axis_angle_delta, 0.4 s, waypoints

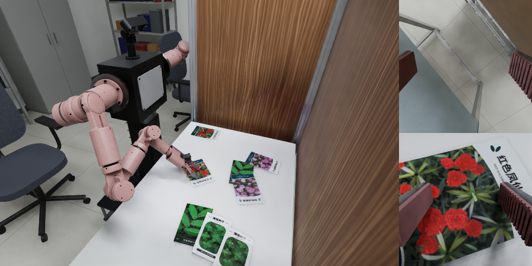R 349 -168 17, 62 28 -73, 40 -91 0, 64. L 358 502 325, 30 -2 -95, -66 -73 -19, 81. Camera 620 -878 775, -28 78 -56, 94 34 0

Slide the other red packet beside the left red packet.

right position: -2.5 8.1 0.0; rotation: 0.00 -0.01 1.00 18.0; gripper: 6.3
left position: 0.0 0.0 0.0
